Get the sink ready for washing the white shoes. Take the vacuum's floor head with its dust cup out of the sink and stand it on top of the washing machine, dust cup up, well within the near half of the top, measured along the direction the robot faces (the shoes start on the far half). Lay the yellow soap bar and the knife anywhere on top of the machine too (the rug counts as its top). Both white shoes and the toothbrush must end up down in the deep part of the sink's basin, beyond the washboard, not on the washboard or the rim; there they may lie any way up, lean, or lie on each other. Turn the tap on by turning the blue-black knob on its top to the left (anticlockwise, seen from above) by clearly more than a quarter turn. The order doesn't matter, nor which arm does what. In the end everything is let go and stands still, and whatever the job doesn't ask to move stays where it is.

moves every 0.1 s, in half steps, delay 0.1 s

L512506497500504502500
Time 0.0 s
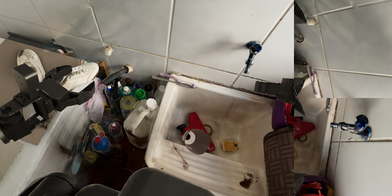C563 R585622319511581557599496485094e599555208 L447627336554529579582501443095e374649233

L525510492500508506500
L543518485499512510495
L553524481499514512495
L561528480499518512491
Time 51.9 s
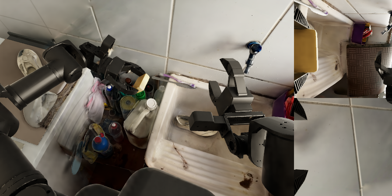C563 R545616334489517598509402518086e599559224 L490659342588533465469483407078e389625293

R515478509491514509495 L441518518497474520490
R514482507495514510495 L441514518493472518490
R514488507495514512495 L445512514491468515490
R514488507493514512500 L449508515491466515490
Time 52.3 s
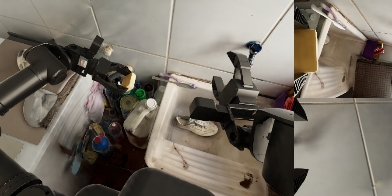C563 R549613335498523597519405523082e596556222 L478663346588544481491476403078e381621285

R514486507493514512500 L451506513491466515490
R514488507495514512500 L453504515491466513490
R513490509495514514500 L451504515491466513490
R513488509493514514500 L451504515491468513490
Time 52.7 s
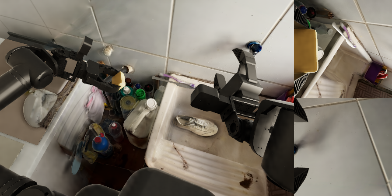C563 R552612336506529596530408526080e594555222 L467666349585553499518469407078e375617277

R514488507493516512495 L451502515491468511490
R514488507495514512495 L451504515491466513490
R513488509495514512494 L451506515491464513490
R516490507493514514500 L453502515491466513490
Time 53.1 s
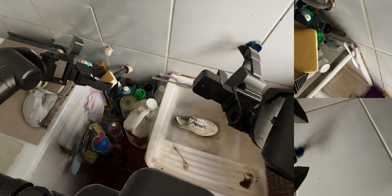C563 R554611337513535593541413527076e592553222 L457668352577562515544466417078e372614271

R514488507493514512500 L449504515491466513490
R516488507493516512500 L451502515491466513490
R514488507493514512500 L449504515491466513490
R515488509495514514500 L449504517491466513490
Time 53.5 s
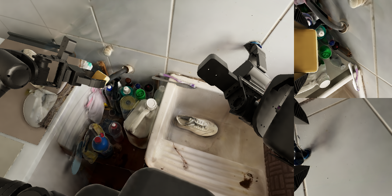C563 R557610337519542589552419528074e590552223 L447669355565571529566466433078e370613268

R516490507495514514500 L447506519491466513490
R516490507493514512500 L449504517491466511490
R516490507493516512494 L447504517491466513490
R515488509493516512494 L445506516489464513490
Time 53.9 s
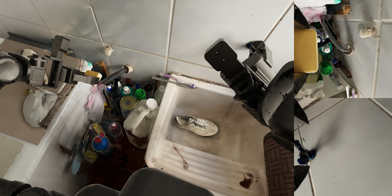C563 R560609338523549584562426526073e588551223 L436671358549579538584470454078e370613267

R516490507493514512494 L449504519489466511490
R518490507493514514500 L449506517491466513490
R518490507493516514500 L449508515491466513490
R518490507493516512500 L451508515491466513490
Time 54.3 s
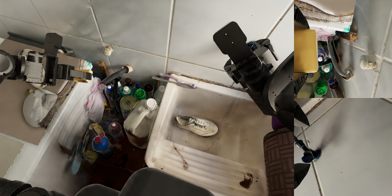C563 R563607339526556578572434523067e585549225 L425672361530586542595477479078e370613268

R516492507493514512500 L449510517489466513490
R518492507493514512500 L451510515489466513490
R518492507493516512495 L449512515489464513490
R518494507493516514495 L451512513489466511490
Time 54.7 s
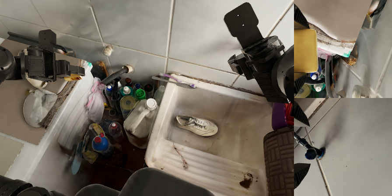C563 R565606339529563572579442519067e582548226 L415674364511591541599486505078e371613270

R518496507493516514495 L451512513489466511490
R520496507493516512500 L449512513491466513490
R518496507493514512500 L459520511491472511490
R518496507491514513500 L465526508493478508490
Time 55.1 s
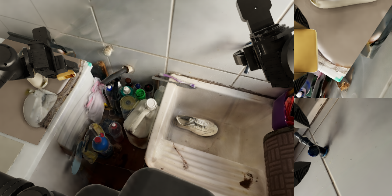C563 R568605340530569566586451513062e579548229 L405676367493593535595496530078e373614273

R518496507491516513500 L476534504496488504490
R517494509493514510500 L482538503496494504490
R514496507498510506500 L490530501
R510498505498508506495 L494524502
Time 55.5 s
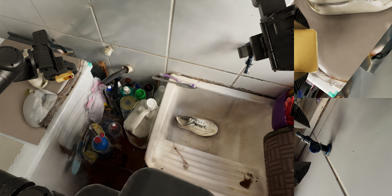C563 R571604341529575559591459507062e576548232 L400682368487594532593500537078e374616275

R510500505498506504495e505510516 L494522502
R508500505498506504500e507510516 L494522500
R504502504498504504500 L494518500
R506498504498504504500 L494514502
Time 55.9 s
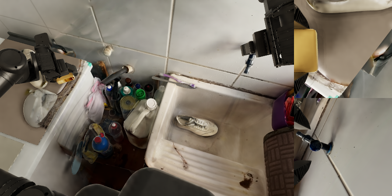C563 R572603341529577556592462504057e577549234 L400686368487594532593500537078e374616275

R504500502 L496510502
R504500502 L496512500
R504502502498504502500 L496514500
R504502502 L496514500
